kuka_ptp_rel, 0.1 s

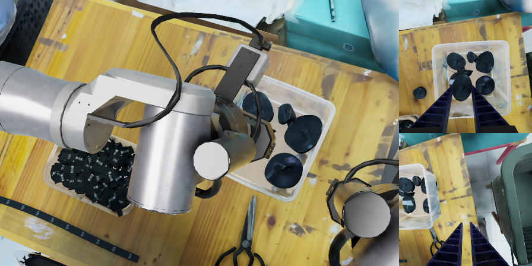R joints -40 -67 51 -132 -51 77 -8, 299 -199 129, 27 8 -96, -18 -98 -13, 15. L joints -62 27 -68 -104 36 88 11, 364 -6 106, 39 -6 -92, -15 -99 0, 35. Camera 198 -147 854, 17 26 -95, 35 -92 -19

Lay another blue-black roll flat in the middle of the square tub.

R: GRIP(14.4)
L: PTP_REL {A1 -0.08, A2 -0.56, A3 -0.03, A4 0.41, A5 -0.05, A6 0.11, A7 -0.25}
L: GRIP(28.3)
